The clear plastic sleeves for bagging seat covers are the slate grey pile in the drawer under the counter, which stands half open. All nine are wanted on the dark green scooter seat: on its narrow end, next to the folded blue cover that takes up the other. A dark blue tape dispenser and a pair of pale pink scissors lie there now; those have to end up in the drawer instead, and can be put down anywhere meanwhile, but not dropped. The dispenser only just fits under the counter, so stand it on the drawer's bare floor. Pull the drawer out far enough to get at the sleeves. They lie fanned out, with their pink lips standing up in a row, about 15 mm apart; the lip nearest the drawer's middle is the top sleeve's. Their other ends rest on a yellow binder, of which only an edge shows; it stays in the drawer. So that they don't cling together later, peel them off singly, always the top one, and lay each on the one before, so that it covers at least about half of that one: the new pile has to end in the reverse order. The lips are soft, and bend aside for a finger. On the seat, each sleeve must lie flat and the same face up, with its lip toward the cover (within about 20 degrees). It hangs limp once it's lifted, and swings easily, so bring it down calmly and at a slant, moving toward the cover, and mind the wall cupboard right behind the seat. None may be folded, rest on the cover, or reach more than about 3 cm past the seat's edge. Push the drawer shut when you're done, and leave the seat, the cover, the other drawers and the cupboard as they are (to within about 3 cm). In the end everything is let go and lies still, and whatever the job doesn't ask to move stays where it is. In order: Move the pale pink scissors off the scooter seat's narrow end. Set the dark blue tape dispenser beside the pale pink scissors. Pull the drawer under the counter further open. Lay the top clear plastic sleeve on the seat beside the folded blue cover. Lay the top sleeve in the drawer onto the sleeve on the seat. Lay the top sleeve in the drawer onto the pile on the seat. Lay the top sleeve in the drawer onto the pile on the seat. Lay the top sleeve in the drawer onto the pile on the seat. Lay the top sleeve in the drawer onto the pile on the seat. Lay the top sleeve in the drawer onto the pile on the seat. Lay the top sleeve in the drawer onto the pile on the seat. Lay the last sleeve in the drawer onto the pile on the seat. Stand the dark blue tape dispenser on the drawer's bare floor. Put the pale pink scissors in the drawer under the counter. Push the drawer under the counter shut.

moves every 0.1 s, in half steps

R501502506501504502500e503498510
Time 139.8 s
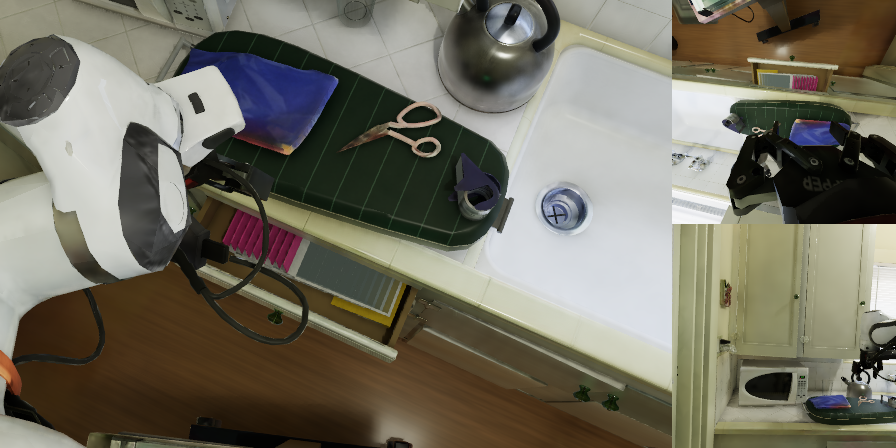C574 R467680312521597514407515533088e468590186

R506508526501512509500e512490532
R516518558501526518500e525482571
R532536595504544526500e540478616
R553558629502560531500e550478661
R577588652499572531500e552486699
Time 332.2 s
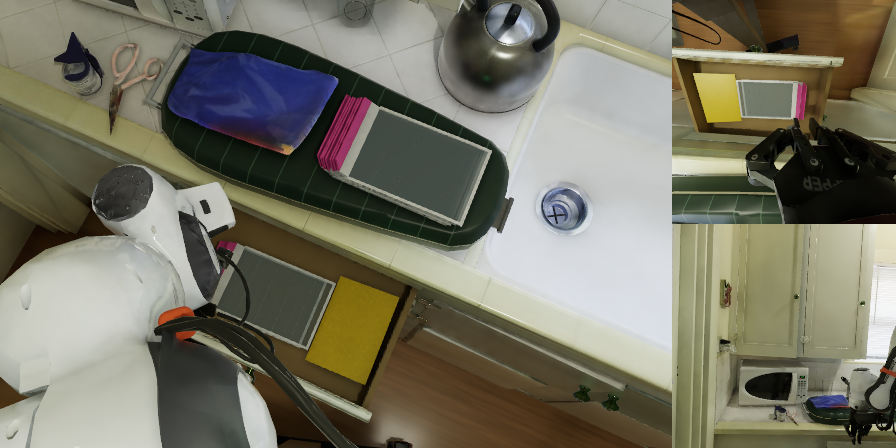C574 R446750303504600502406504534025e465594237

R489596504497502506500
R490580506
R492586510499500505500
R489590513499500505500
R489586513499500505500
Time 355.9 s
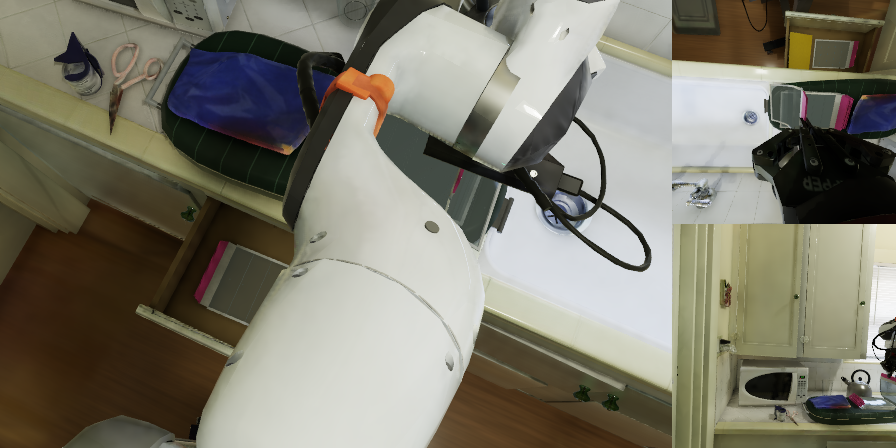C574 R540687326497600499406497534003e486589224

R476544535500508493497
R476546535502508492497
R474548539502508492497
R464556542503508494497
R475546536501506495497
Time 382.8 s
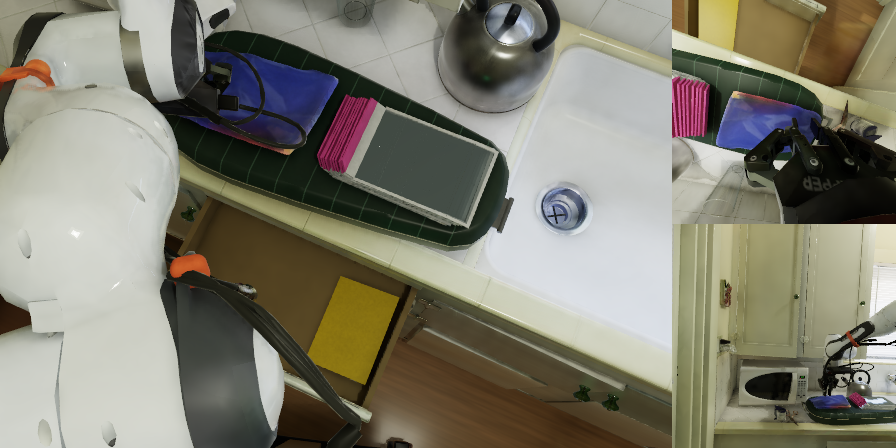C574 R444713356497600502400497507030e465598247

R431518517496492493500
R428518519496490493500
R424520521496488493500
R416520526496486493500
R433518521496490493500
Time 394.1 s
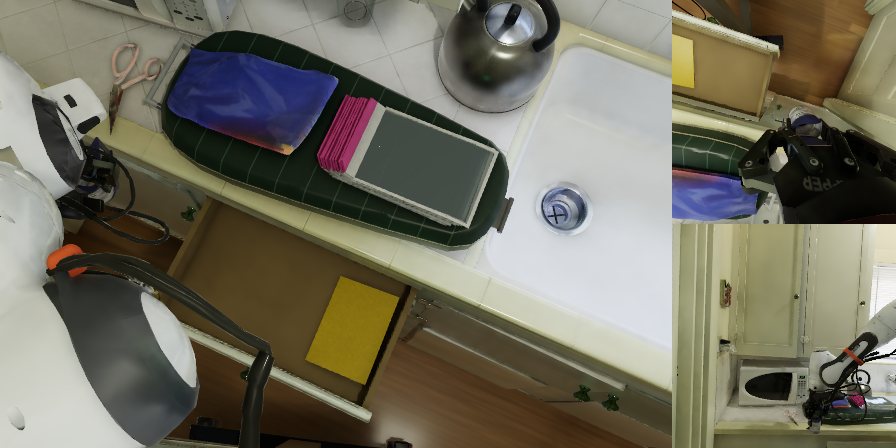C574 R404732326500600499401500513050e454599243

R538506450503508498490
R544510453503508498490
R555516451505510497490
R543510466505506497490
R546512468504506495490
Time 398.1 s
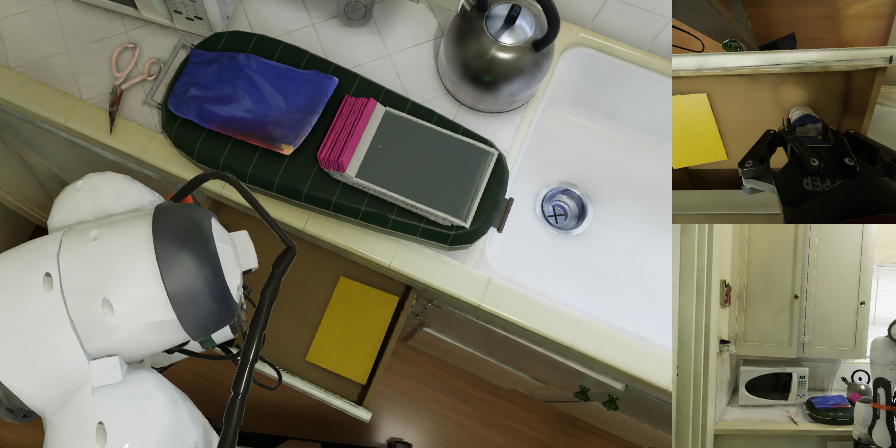C574 R448783297501600500409501542050e456616265

R482518520499492503490
R488514514
R495510507
R498504501
hold
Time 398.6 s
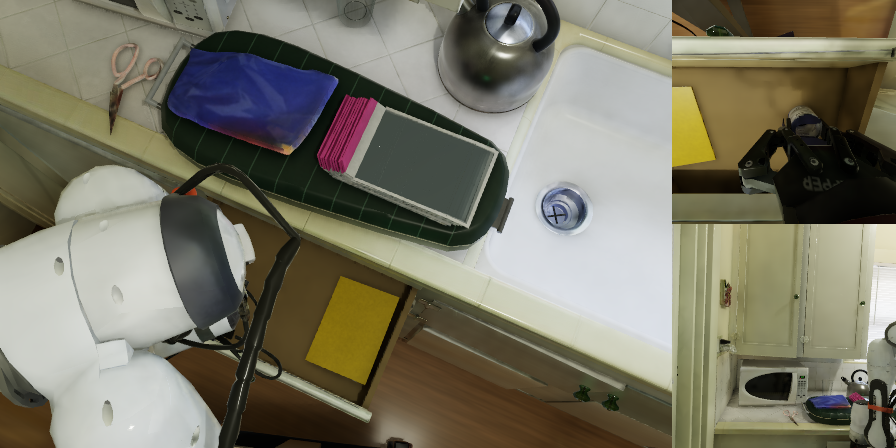C574 R446786299500600500408500539050e456618267

R501494497
R501494497
R501494497
R501494497
R501494497
R501494497
R501494497
R501494497
R501494497
R501494497
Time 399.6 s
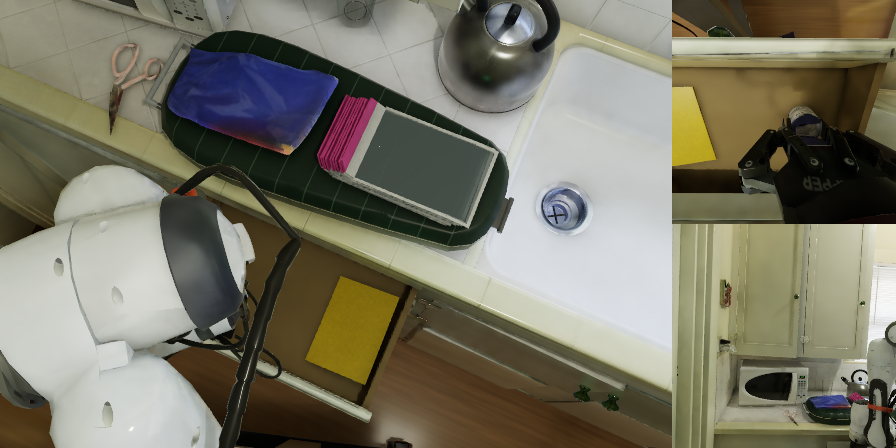C574 R446786299500600500408500539050e456618267

R501496497500500500514
R501496497500500500511
R502478496500500500511
R501462497500500500505
R499424498
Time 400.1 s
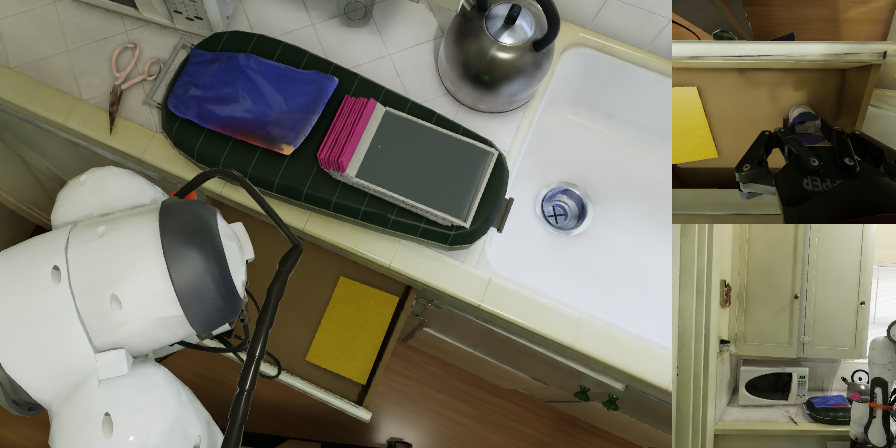C574 R446783299500600500408500539060e457615264

R497390502
R484364512
R473350518
R453354535
R440368547
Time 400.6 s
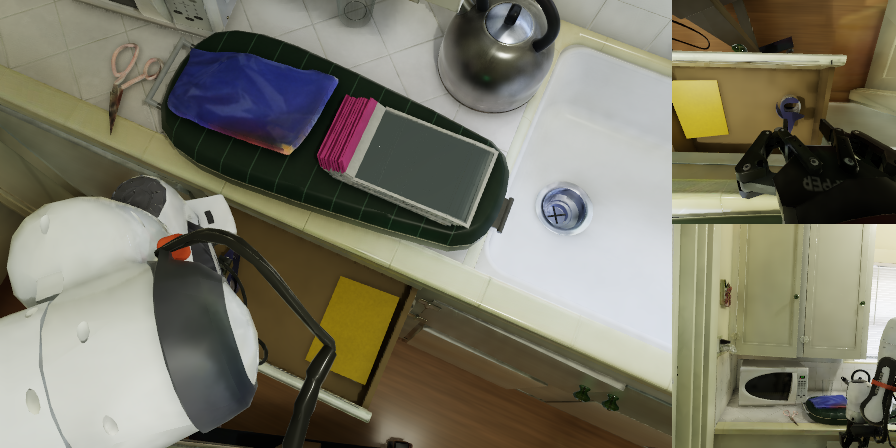C574 R441760303501600499407501537060e462600248

R423390562501500502500
R407410575
R395424585
R389434591498502501500
R388438594
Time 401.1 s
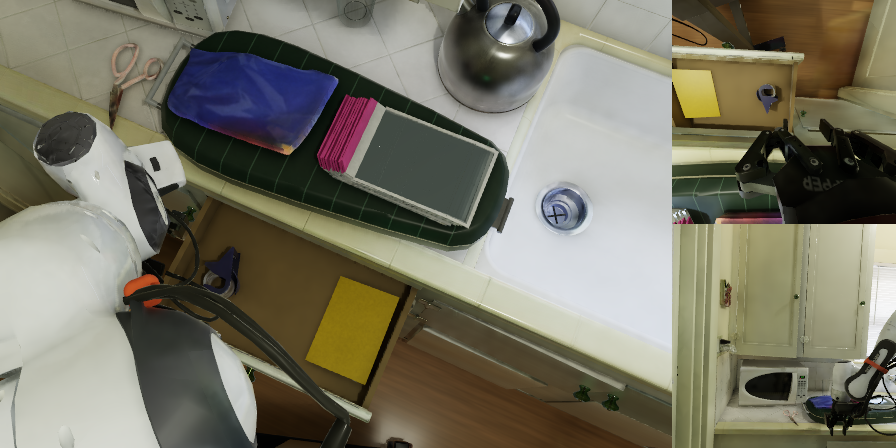C574 R426740316501600500406500535060e463595239

R387440596498502501500
R399454592
R408470589
R416482586498502501500
R439500566
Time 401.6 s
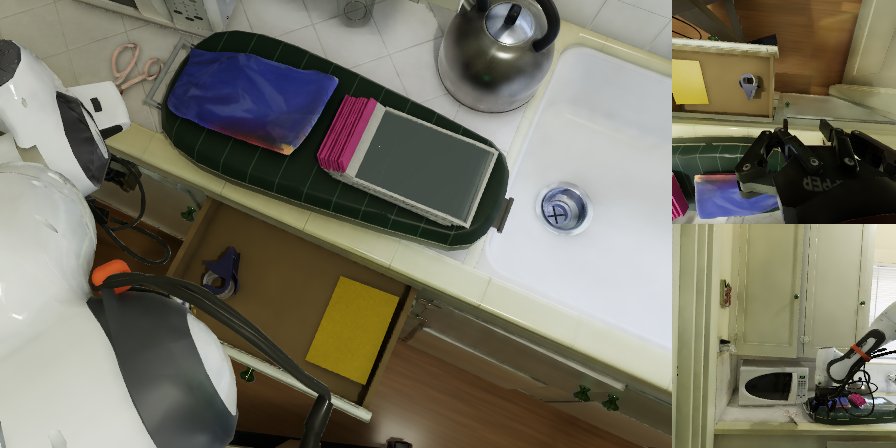C574 R411727329500600501406500533060e460597241

R445506572
R447506580
R442500594
R451506578
R455514585498502501500
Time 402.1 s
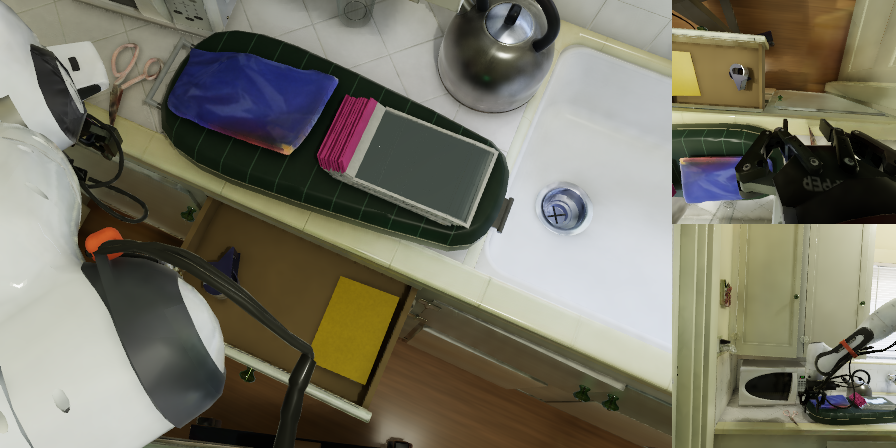C574 R405723340500600501406500533060e457601248

R461520592
R463520607497500499500
R472524591
R481530597
R489536604500498500500
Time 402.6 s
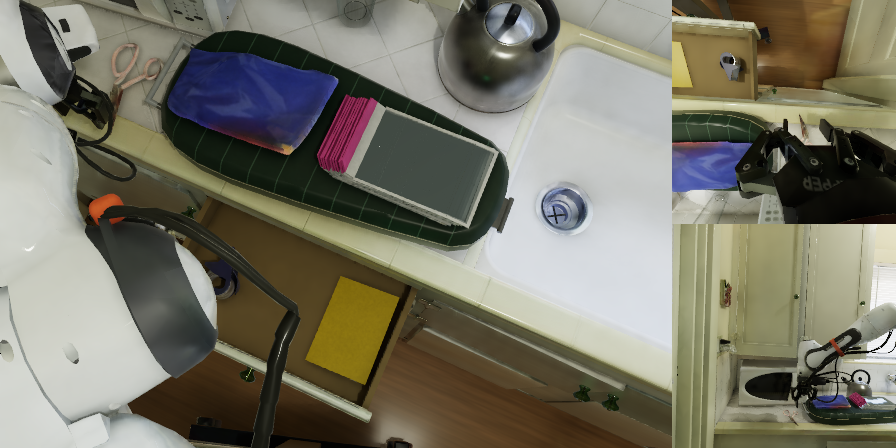C574 R401721353500600500406500533060e454608256

R490536610
R493536595
R492536588499496498500
R490536578
R490534573
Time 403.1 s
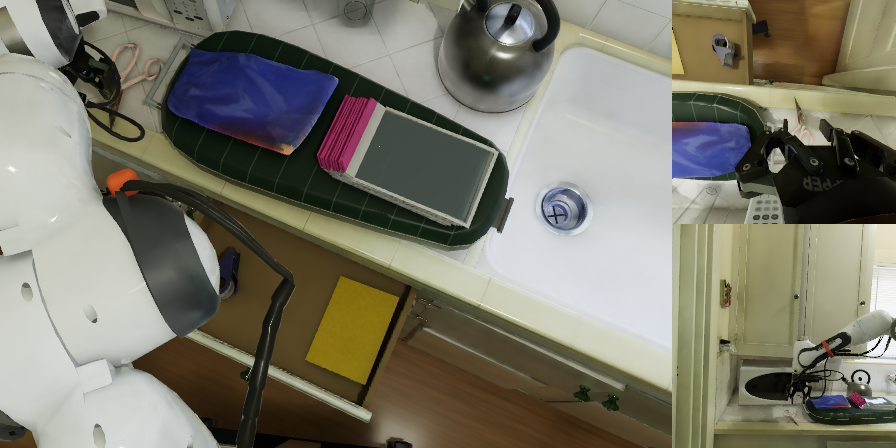C574 R402723365500600500405500532060e452616263

R491534568
R493534560
R494534552
R495534547
R496532544
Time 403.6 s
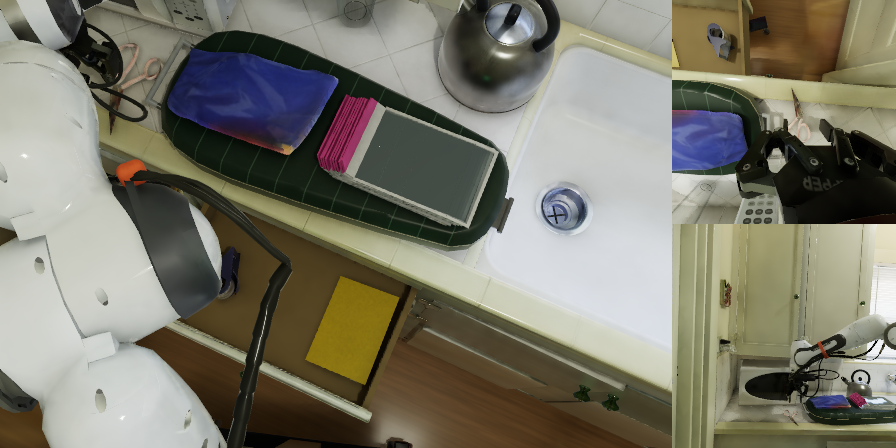C574 R401723371500600500405500532060e451621268

R495532542
R497532541
R495532535
R497532530
R496530525
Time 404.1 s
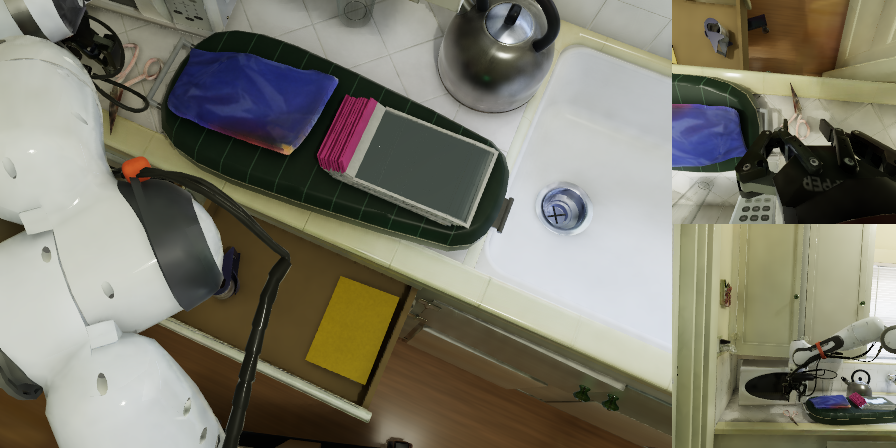C574 R401724374500600499405500532060e450624270

R496530521
R496530521
R497526518
R496520514
R496510509
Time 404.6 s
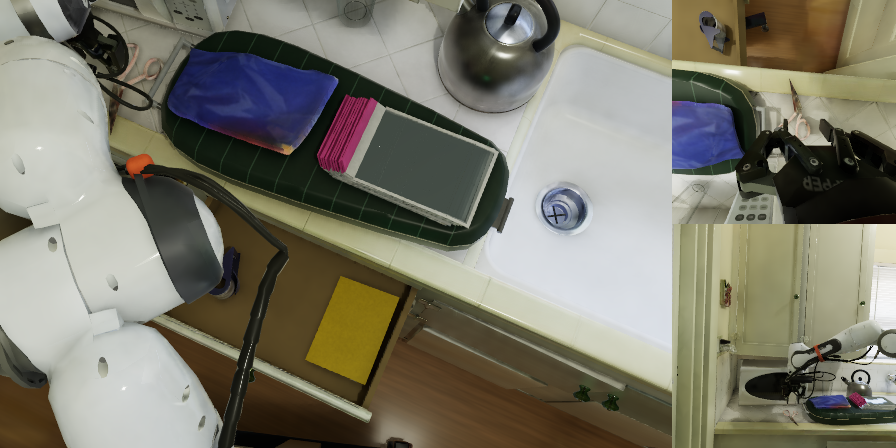C574 R401728377500600499405500532060e450628272

R498500504
R497494499
R501492497
R501494495
R504498495
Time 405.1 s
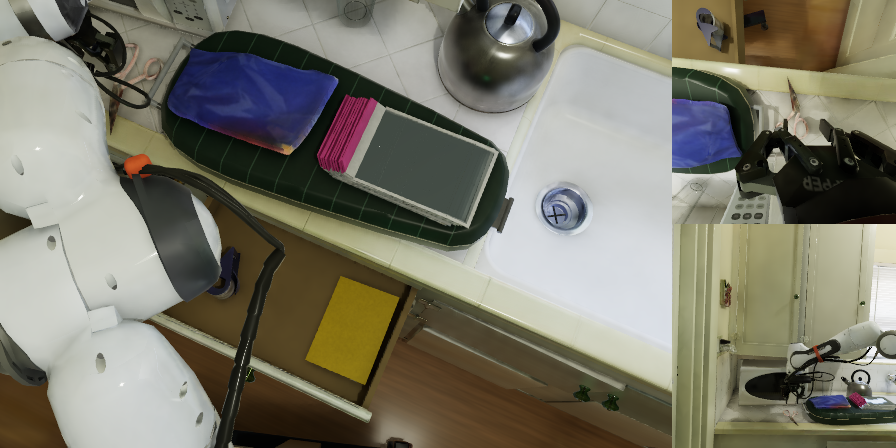C574 R400728378500600500405500531060e449629272

R504498495
R504498495
R503498494
R501498495
R501498495
R501512495500498500482
R501528495500498500482
R501556497500496500484
R498574504501494502494
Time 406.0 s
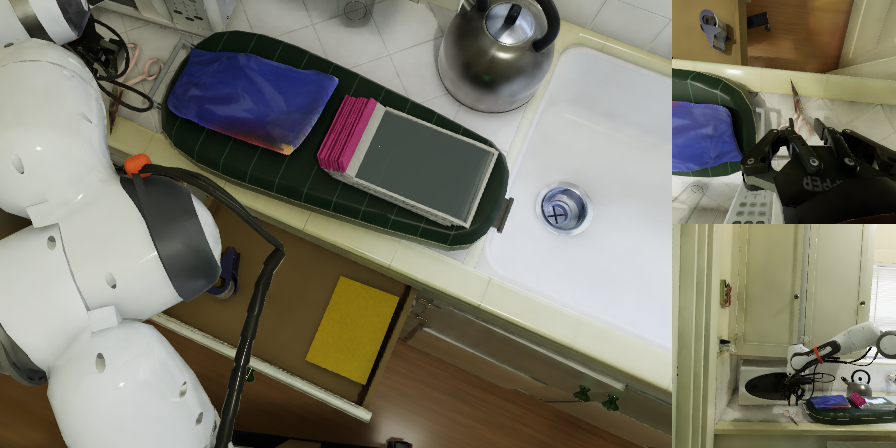C574 R401731376502600498405502531041e449630273

R494580510502494503500
R492580514505494504500
R491570517505494504500
R492558518505496504500
R492546518505496504500
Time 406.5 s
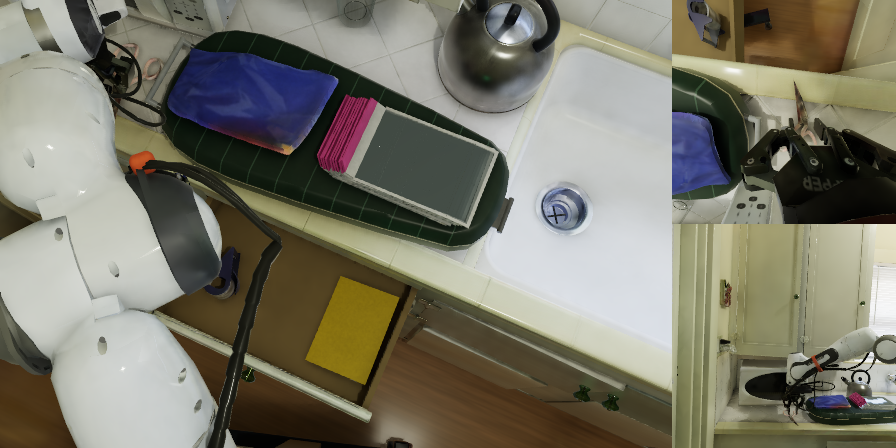C574 R402742376502600498404502528042e448634275

R492538518505496504500
R492534518505496504500
R492532518505496504500
R493532520505498504500
R493532520505498504500
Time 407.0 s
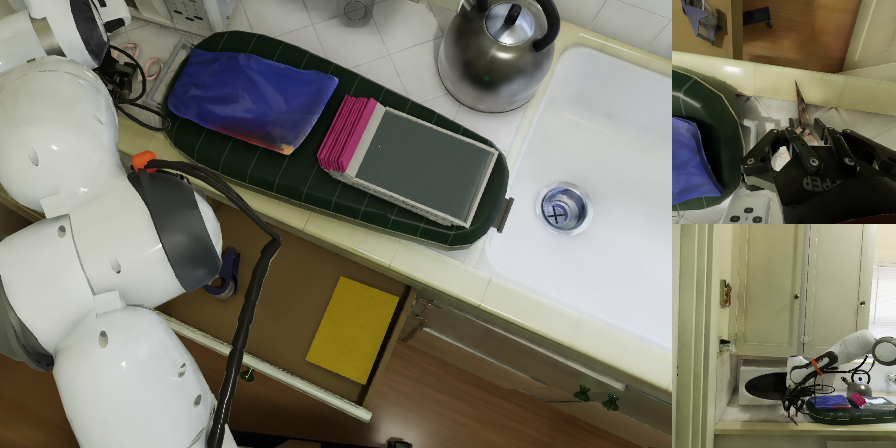C574 R402746375502600498404502527042e448636275

R492530521
R492524521505498504500
R492518521505498504500
R492514521505498504500
R492512521505498504500
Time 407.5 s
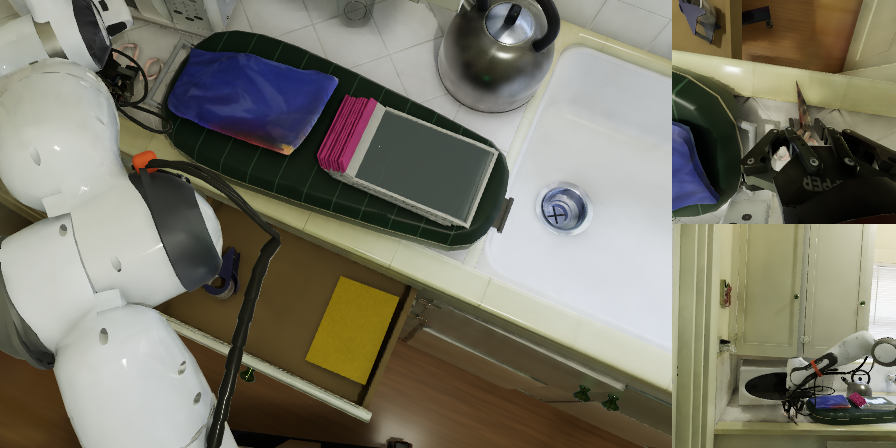C574 R401748375502600498404502527042e448637276

R492512521505498504500
R492512518
R495510515
R498506508
R498502504
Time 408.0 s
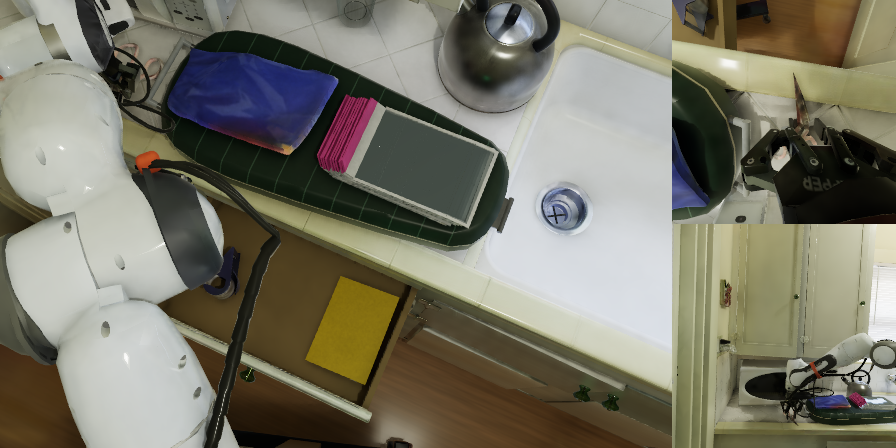C574 R401750378500600500403500526042e447639277

hold
R496496498
R498498497
R500498496
R500500496
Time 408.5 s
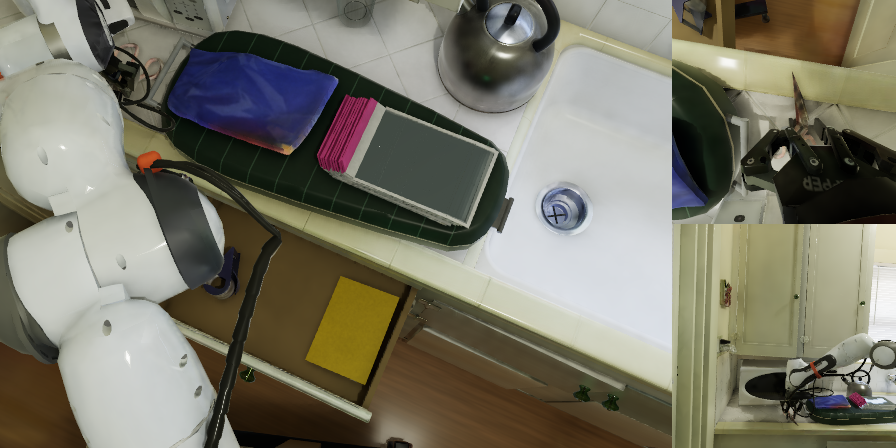C574 R400750379500600500403500526042e447639277

R501500495
R501500495
R502500496
R502500496
R502500496499500498460
R502500496499500498460
R502500496499500498460
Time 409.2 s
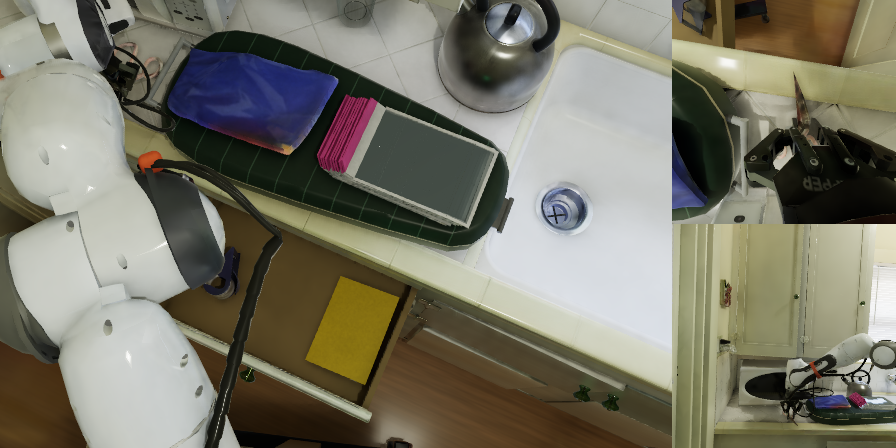C574 R400750379500600500403500526027e448639277

R502500496499500498470
R502500496499500498477
R502500496499500498477
R502500496499500498477
R502500496
R502500496
R502500496
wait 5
R498482497
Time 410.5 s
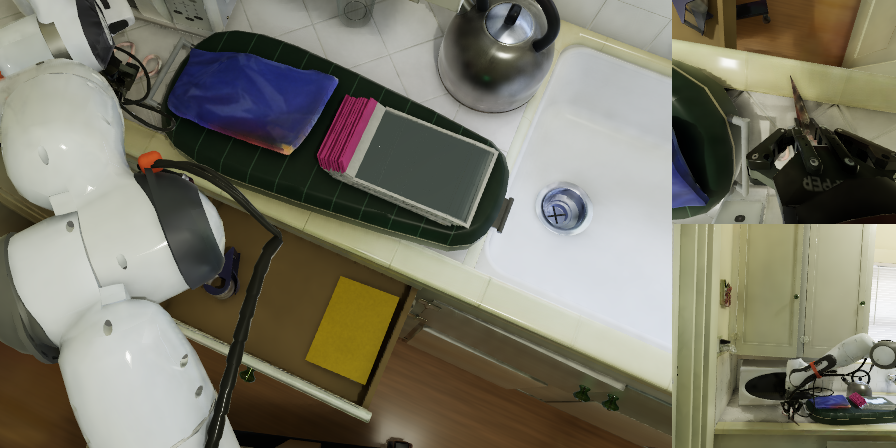C574 R401750378500600500403500525023e448639277

R497462495
R496422493
R493384495
R494362474
R493356453
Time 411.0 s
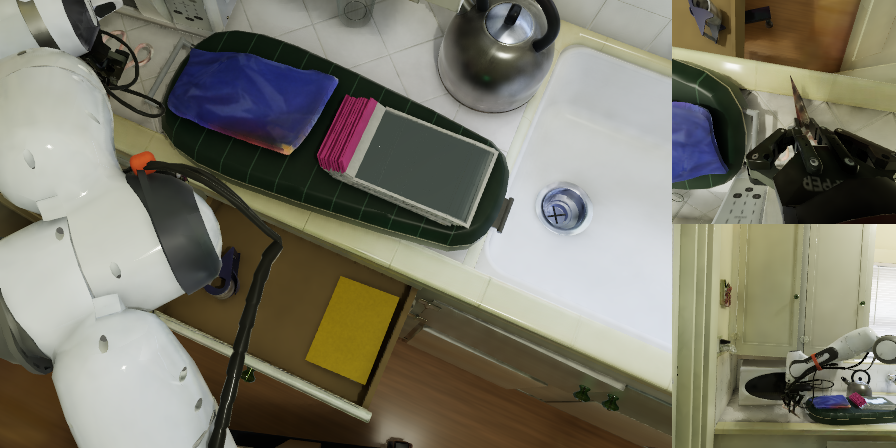C574 R400736377501600499403502525023e448632274

R497396423502504503490
R498436402502506503490
R500470389502508503490
R498488418503506505490
R499494419505506504490
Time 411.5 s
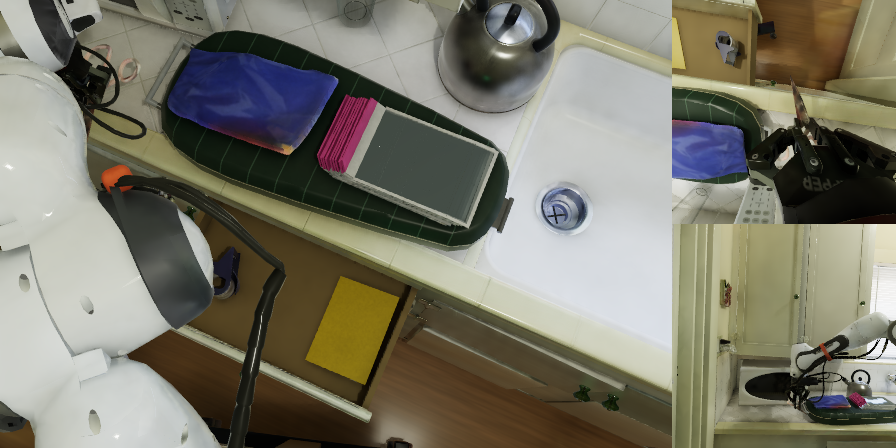C574 R400727361503600497403503525023e450617264

R499492419506506506490
R497492411506508506490
R495488433507506508490
R495484429509506507490
R496484426509508507490
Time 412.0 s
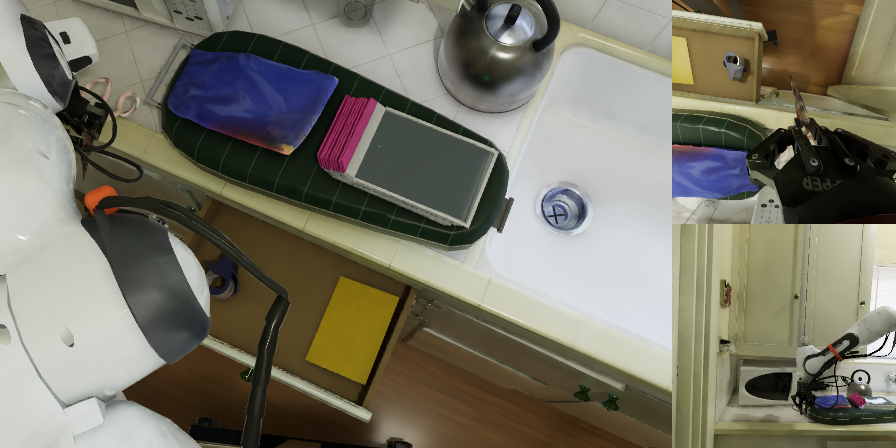C574 R401728347503600497404504527023e452608256

R498486413509508507490
R497486435507506508490
R504488432507506508490
R513492432507508508490
R520496423509508507490
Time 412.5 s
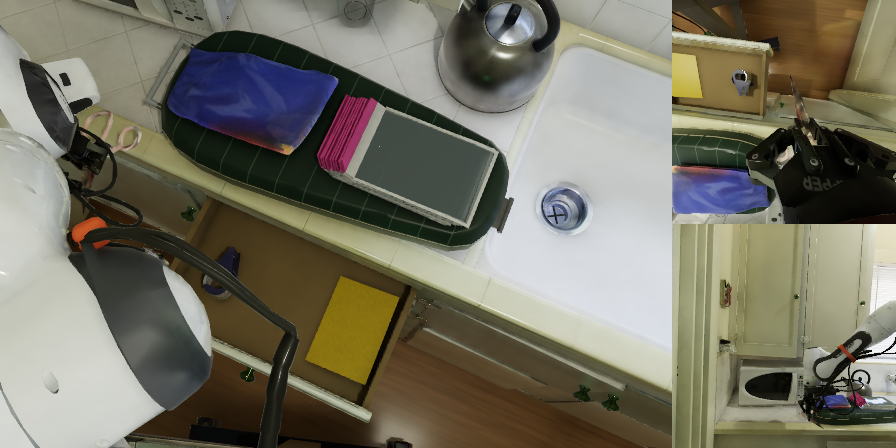C574 R403729332504600496404505528023e455602248

R512494442510508508490
R521496446510508508490
R532500449508508509490
R545506443507508508490
R535502461507508508490
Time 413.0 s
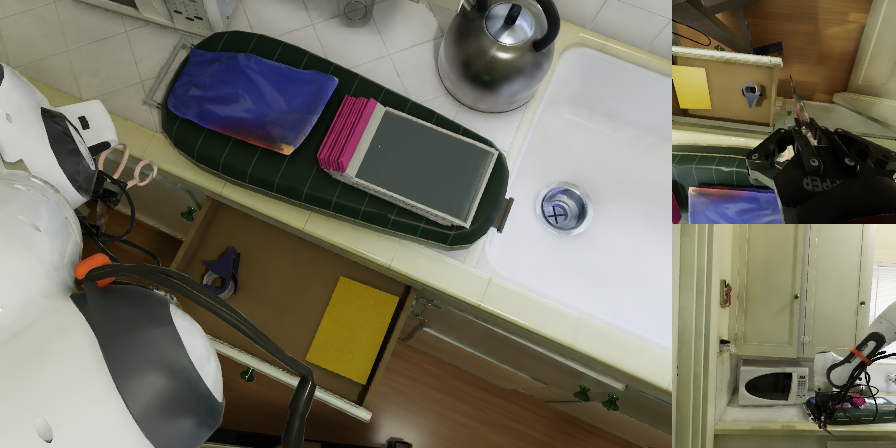C574 R410733320504600496405505529023e458597241

R545504469508508509490
R552506474510508508490
R565512473510508508490
R548504483508506509490
R551506484508504509490
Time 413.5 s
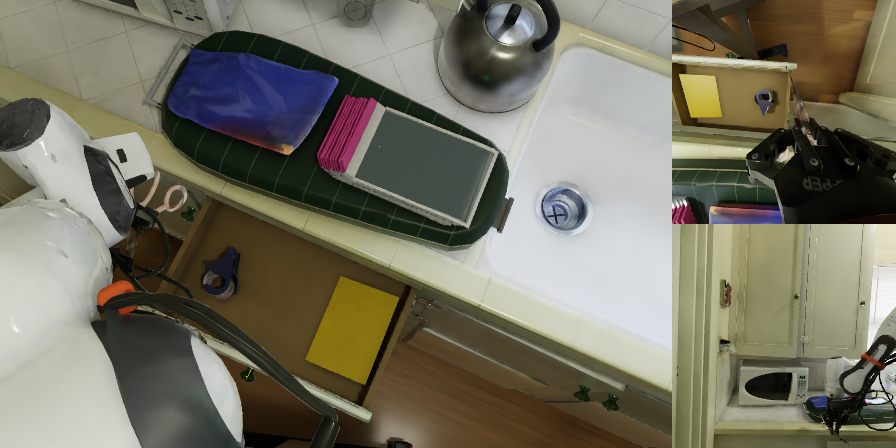C574 R421737312504600496406505533023e462594237

R555506484510504508490
R565512480510504508490
R549504489509502507490
R553506487509502507490
R556506488509502507490
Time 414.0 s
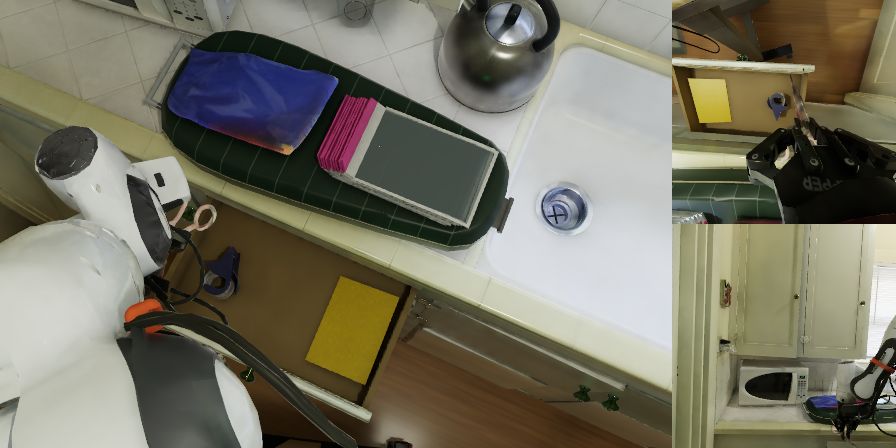C574 R433742306504600496406505534023e464593235

R567512484510504508490
R552506493510502508490
R555508491509504507490
R558508489509504507490
R568512486510504506490
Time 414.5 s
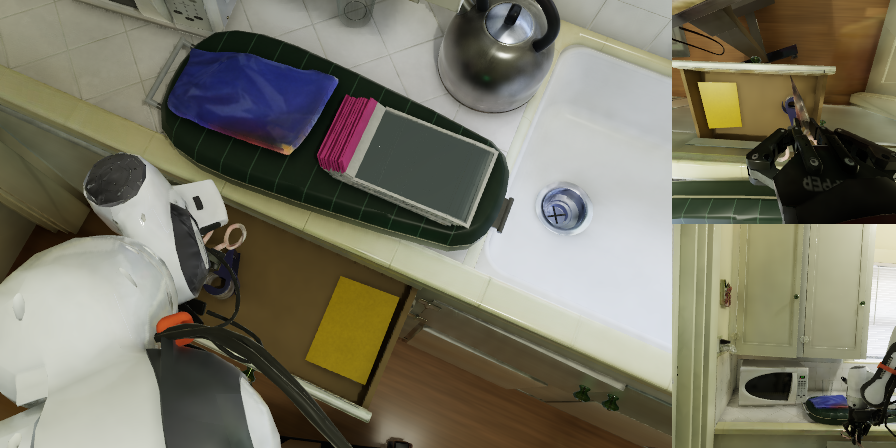C574 R444747300503600495407505536023e467592234

R553506495510502506490
R556508493510502506490
R560510492510502506490
R571514486510504506490
R555508495510504506490
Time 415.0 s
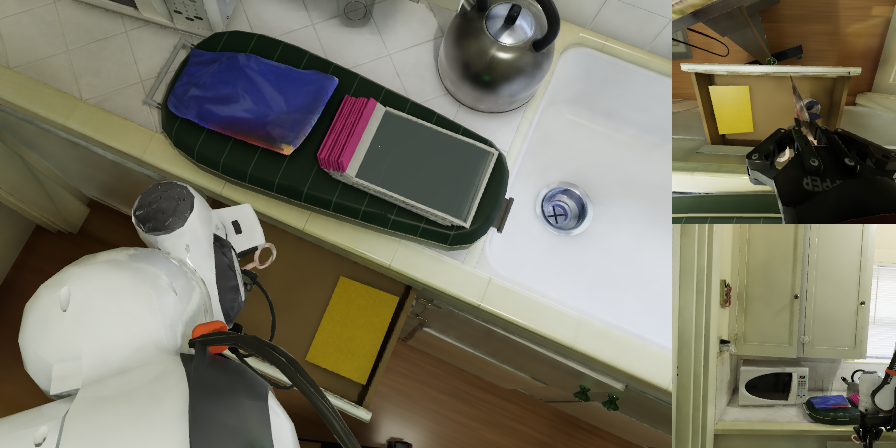C574 R456752293503600495407504537023e469592235

R555518498510504506490
R553528499512504505490
R562542496511504503490
R550536503508504502490
R543552507508502502490
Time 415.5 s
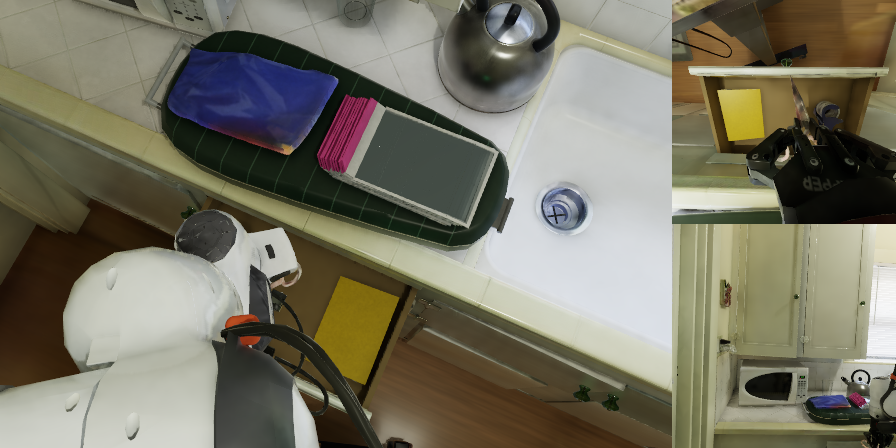C574 R466758288502600496408503539023e471594239

R536564514509502504490
R536582514509502504490
R525566515508502502490
R517576520508502502490
R507582531508500502490
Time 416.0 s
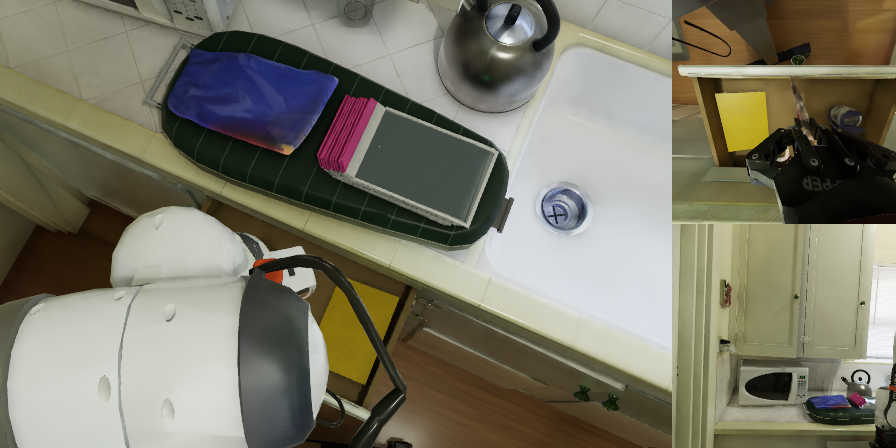C574 R471769285501600496408502539023e472601253

R502590536508500502490
R504578535508502502490
R504574535508502502490
R505564536508502502490
R503558533508502502490
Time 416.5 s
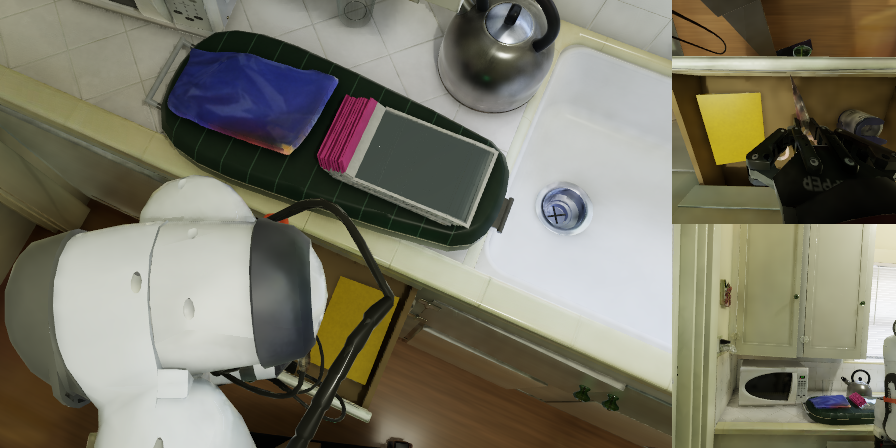C574 R471781285501600496408502539023e471612265

R502552531508502502490
R500546532508502502490
R500538532508502502490
R502532531510502501490
R502528531510502501490
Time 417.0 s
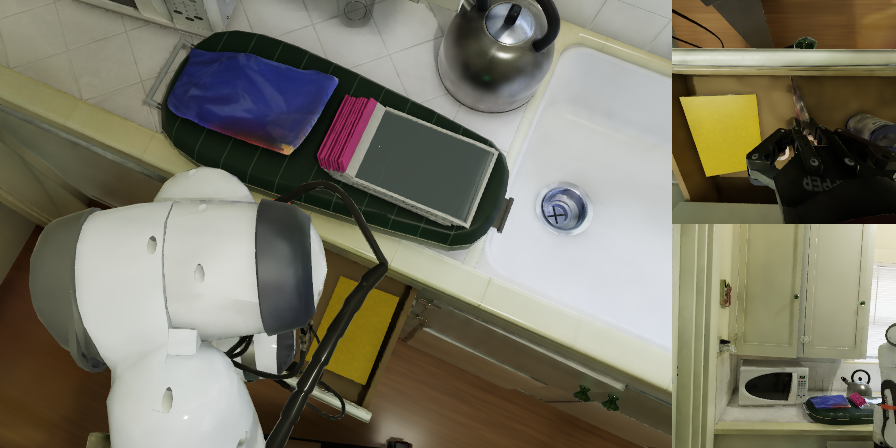C574 R471788285501600496408502538023e471619271

R502526531510502501490
R502524531510502501490
R502518531510502501490
R502514531510502501490
R502510531508502502490
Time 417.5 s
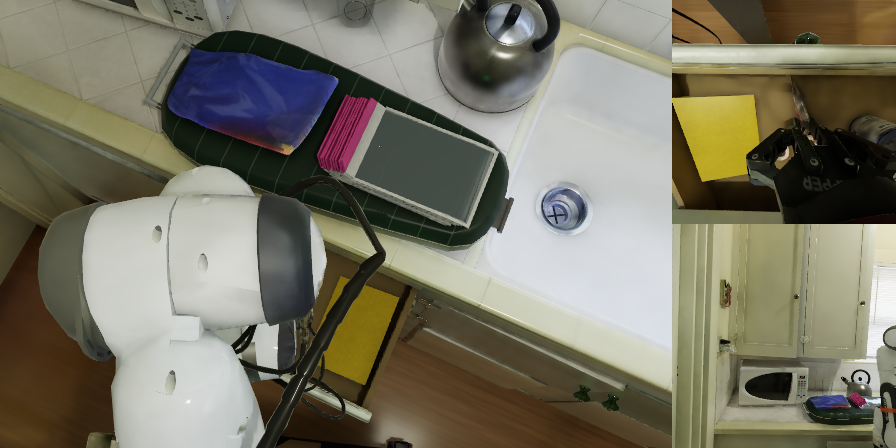C574 R471790285501600496408502538023e471622273

R502510531508502502490
R502510531508502502490
R502510531508502502490
R504508526507502500490
R503506517
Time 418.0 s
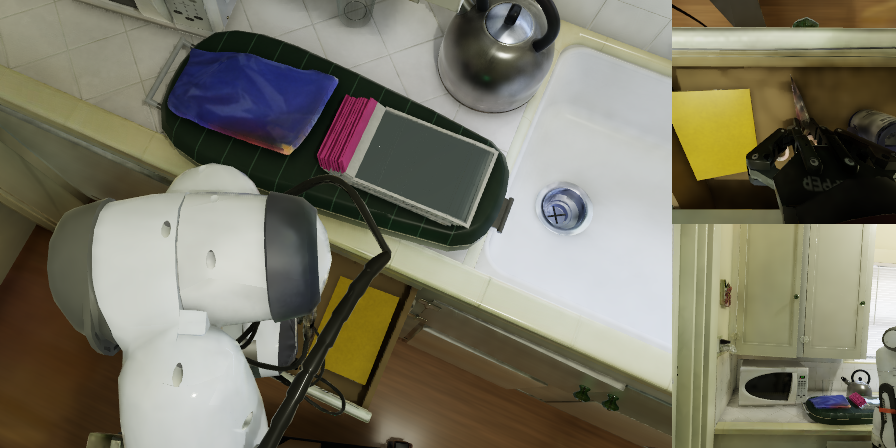C574 R471792288500600499408500539023e472623274

R502502508
hold
hold
hold
R499496498500500500522
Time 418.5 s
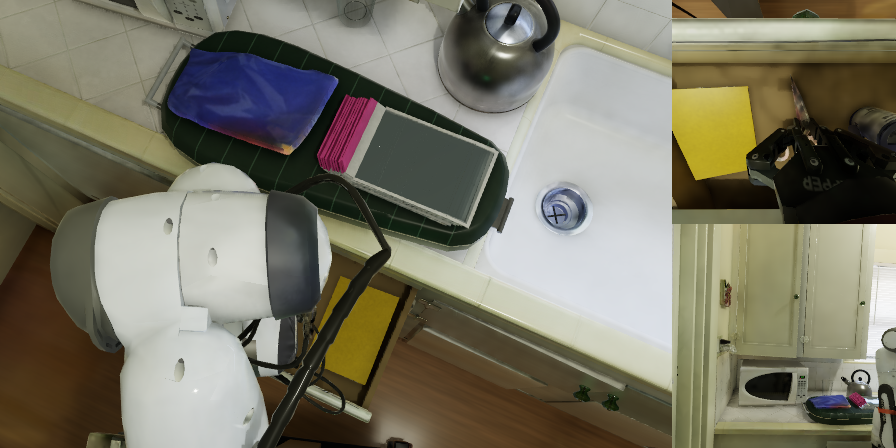C574 R471792289500600500408500539023e472624275

R499496498500500500522
R499478498500500500522
R499458498500500500515
R501418497500500500507
R501380495
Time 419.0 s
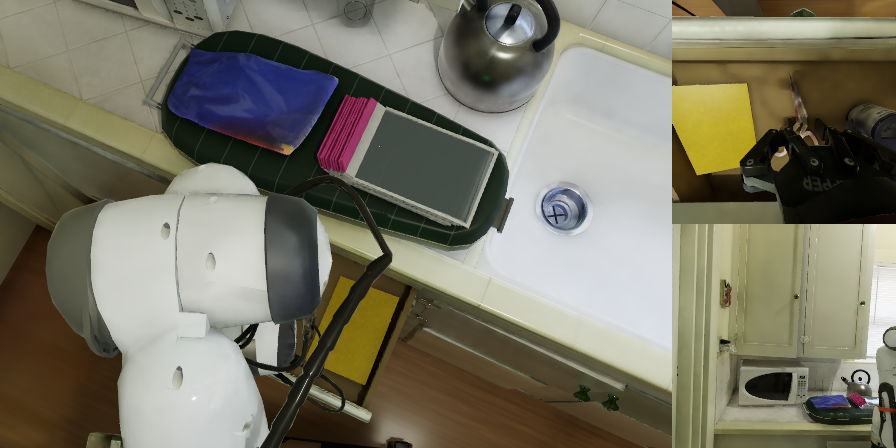C574 R471789291500600501408499539045e472620272

R490348483
R481328472
R482362469
R462398451494500501500
R440434438491500501500
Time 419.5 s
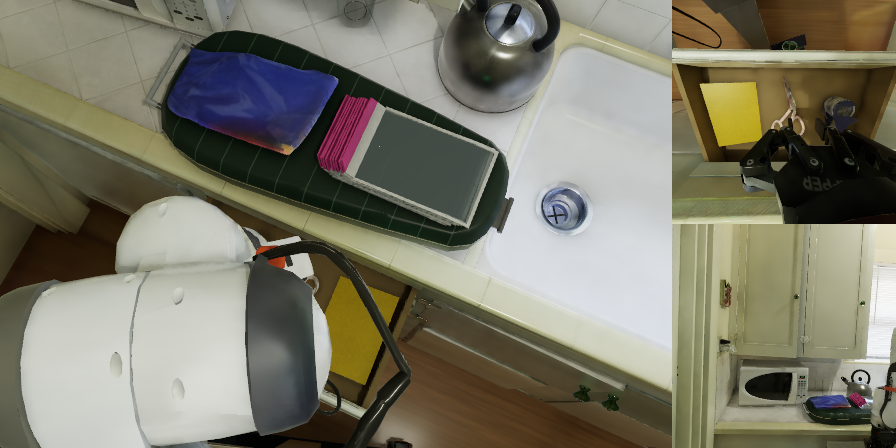C574 R468768290499600501408499538045e472602253

R424456429488500503500
R414472428488502503500
R413480431488504503500
R417484433489506502500
R444486447491506501500
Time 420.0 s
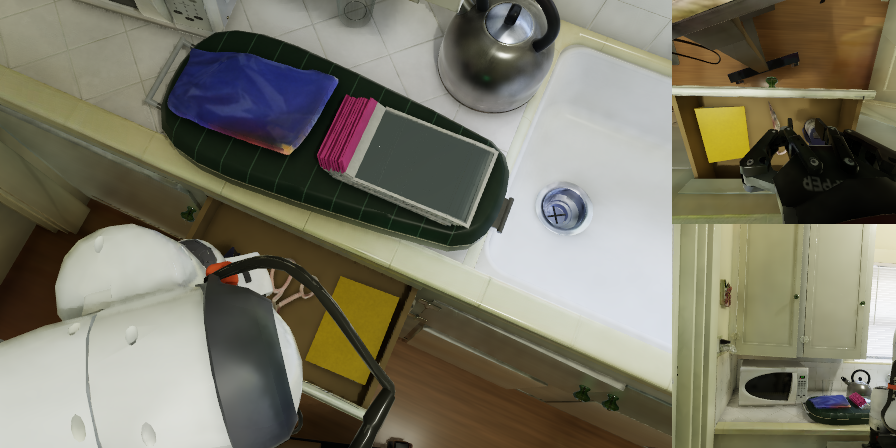C574 R452765280496600495407498537045e468598247

R444488447492504498500
R441488447490504499500
R428490440490504499500
R444488452493504500500
R448508454496504498500
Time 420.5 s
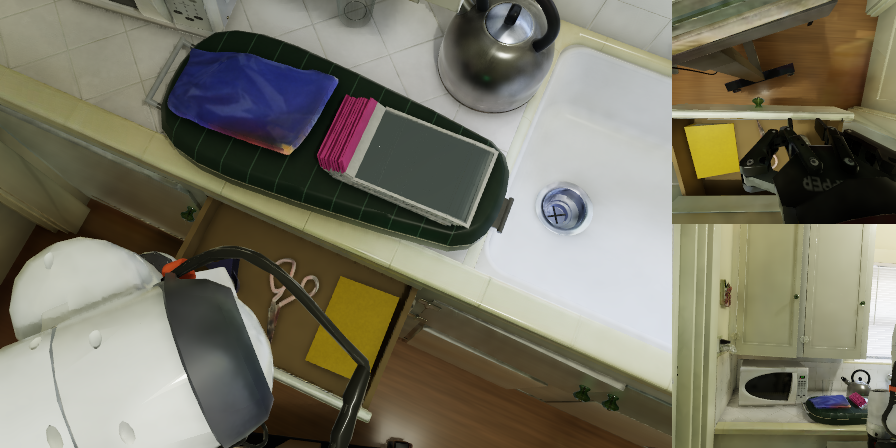C574 R440765273494599491407498537045e464598246

R452526454500506496500
R449540453501506495500
R462538462500506496500
R480546474503504494500
R495548491506506494500
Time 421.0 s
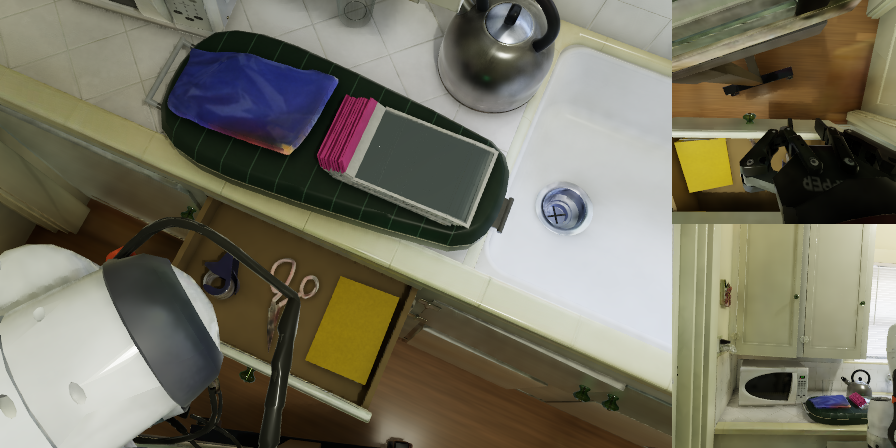C574 R432770266496600492407499537045e456602249

R502550499508506493500
R500548500508506493500
R500544500508504493500
R498536501506504494500
R498532501505504497500
